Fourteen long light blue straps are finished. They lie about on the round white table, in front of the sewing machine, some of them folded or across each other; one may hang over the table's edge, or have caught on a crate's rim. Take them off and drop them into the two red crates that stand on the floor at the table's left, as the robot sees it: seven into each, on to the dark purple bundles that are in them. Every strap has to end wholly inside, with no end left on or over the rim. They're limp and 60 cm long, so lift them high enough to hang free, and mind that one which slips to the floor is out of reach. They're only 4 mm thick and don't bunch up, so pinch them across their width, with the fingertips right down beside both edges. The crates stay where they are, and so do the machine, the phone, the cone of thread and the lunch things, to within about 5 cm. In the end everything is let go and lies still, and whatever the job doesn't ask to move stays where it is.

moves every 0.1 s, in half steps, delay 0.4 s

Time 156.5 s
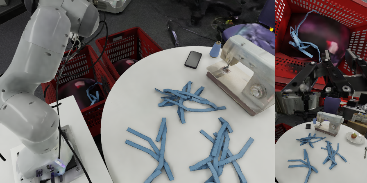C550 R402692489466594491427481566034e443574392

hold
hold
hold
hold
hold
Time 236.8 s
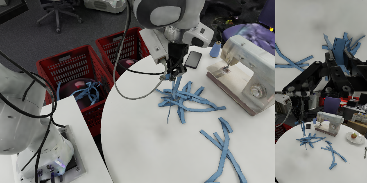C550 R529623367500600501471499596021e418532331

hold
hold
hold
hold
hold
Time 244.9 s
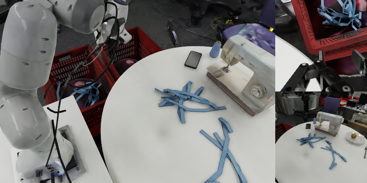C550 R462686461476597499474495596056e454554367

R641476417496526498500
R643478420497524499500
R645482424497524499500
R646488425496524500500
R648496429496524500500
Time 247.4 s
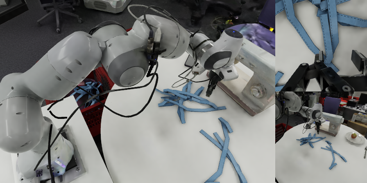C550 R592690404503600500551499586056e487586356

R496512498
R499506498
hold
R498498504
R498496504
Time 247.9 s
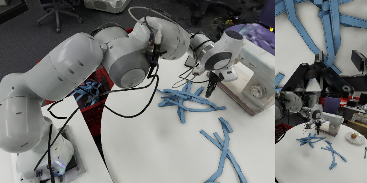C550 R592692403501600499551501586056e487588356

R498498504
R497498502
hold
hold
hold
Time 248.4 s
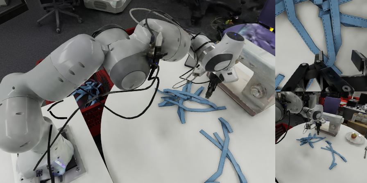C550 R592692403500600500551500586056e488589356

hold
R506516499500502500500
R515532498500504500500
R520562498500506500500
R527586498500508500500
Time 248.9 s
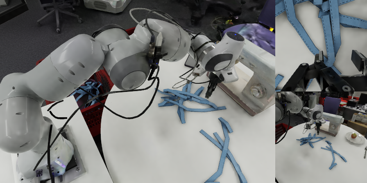C550 R592692404500600500551500586056e488589356

R524588497499506498500
R521582499498506497500
R517560502498504497500
R519540505499504494500
R519524505499504494500
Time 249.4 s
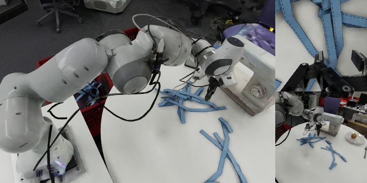C550 R592700403498600501552500585056e489594356

R517516506499504494500
R516510504499504494500
R515508505499504494500
R512506505499502494500
R512506505499502494500
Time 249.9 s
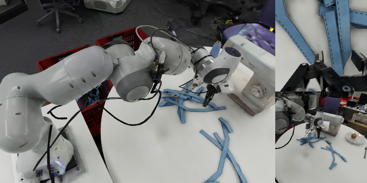C550 R593709402497600500553501585056e491603356

R511506503499502494500
R511506503499502494500
R508506502
R506504503
R504502502
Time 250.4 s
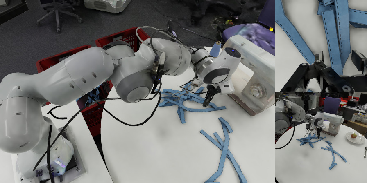C550 R593710402497600501553501585056e491604356

hold
hold
hold
hold
hold
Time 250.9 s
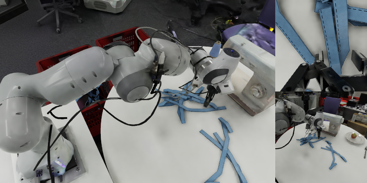C550 R594711403500600500553500585056e491605357

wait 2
R498500501500500500460
R498500501500500500460
R498500501500500500460
R498500501500500500460
R498500501500500500465
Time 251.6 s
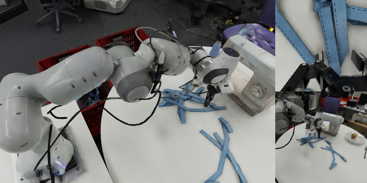C550 R595711403500600500554500584054e491605357

R497500499500500500474
R497502499499500503479
R497502499499500503480
R497502499499500503480
R497502499
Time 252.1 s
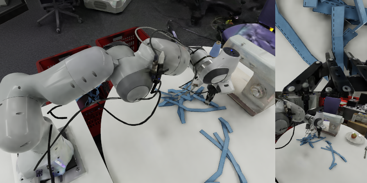C550 R595710403500600500554500584020e491605357

R496502498
R497502499
hold
hold
hold
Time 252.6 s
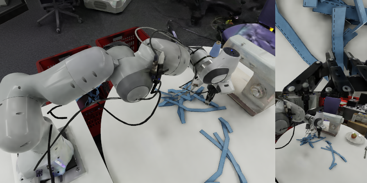C550 R595710403500600500554500584020e491605357

R497490499
R497480499
R497454499
R496430500
R489390504
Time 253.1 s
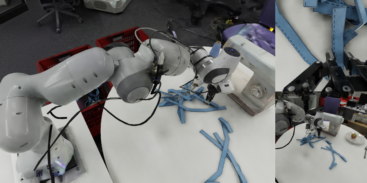C550 R595710403499600500554501584020e491606357

R478360506
R456332512
R435316515
R417310517
R404308515
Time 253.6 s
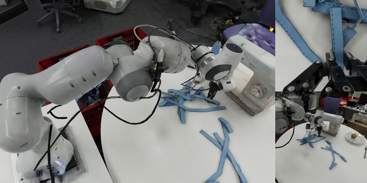C550 R596704404500600500554500584020e490602357

R398312512
R395318511
R390326514
R387334520
R378344530
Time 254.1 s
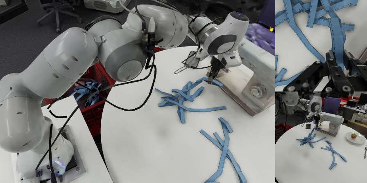C550 R589672410500600501553499585020e483581357

R373350537
R367362546
R363370551
R359382556
R356392559
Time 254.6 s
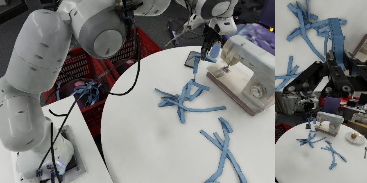C550 R573641418499600500553500585020e471561357

R366408556
R375420553
R400438538
R420452526
R445468509
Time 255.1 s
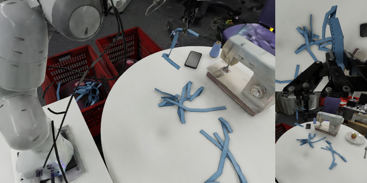C550 R549618433498600500553501585020e458550357

R462476499497502495490
R478484490497502495490
R486488485497502495490
R492490482499500494490
R493490481499500494490
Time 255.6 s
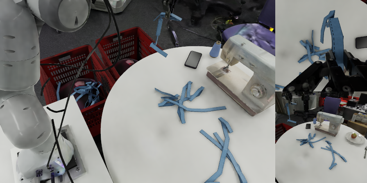C550 R533608444497600501553501585020e451547357

R493490481499500494490
R493490481499500494490
R494492482499500494490
R496496489
R499502494
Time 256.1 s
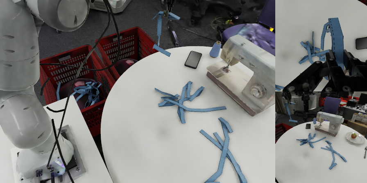C550 R531607444497600501554501584020e450546357

R502506499
R504506502
R505504504
R503500505
R503498505
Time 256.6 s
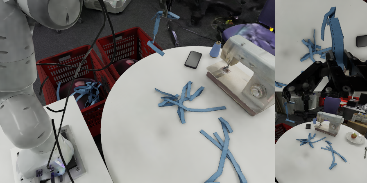C550 R530606442500600500554500584020e448544355

R505498504
R504498502
R504498502
R504498502
R503498505
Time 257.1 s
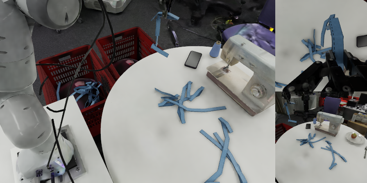C550 R530606442500600500554500584020e447544355

R502500503
R502500503
R502502503
R502502503
hold
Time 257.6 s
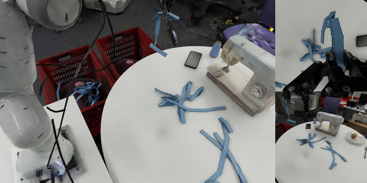C550 R530606442500600500554500584020e447544355

hold
hold
hold
hold
R498500497
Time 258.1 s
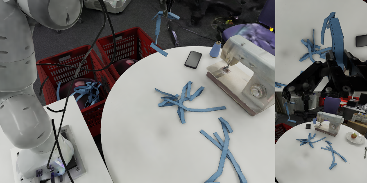C550 R531606442500600500554500584020e448544355

R498500497
R485500518500498500490
R474500539503496498490
R455500578507494496490
R441500609510492494490
R427502643514490492490
R419502662517488490490
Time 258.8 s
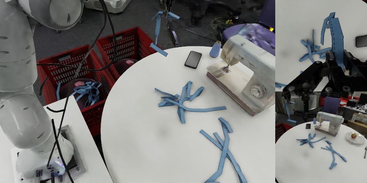C550 R530606443500600500553500585020e448544356

R418504672518488487490
R419504673518488487490
R421508674518488487490
R424514677519488489490
R428530677519488489490
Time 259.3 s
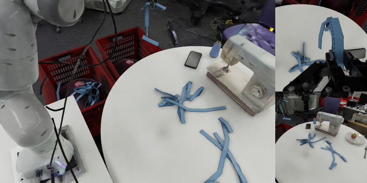C550 R516606465502600507547492588020e446546361

R431544678519488489490
R438570674519488489490
R442588669521488488490
R453614656521488488490
R461630642521488488490
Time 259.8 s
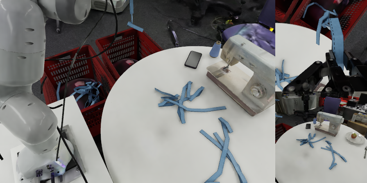C550 R498608496507598518539481590020e445554374

R472648621521488488490
R483658605521488488490
R492666586521488488490
R499670570520486486490
R502672559520484486490
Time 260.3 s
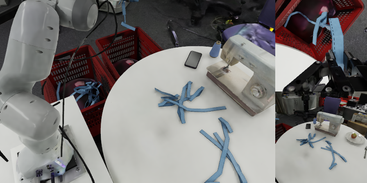C550 R486628523510595529529469590020e444569388

R503676552519482484490
R503662545519482484490
R501648541517484485490
R500614539515486486490
R500586539513488487490
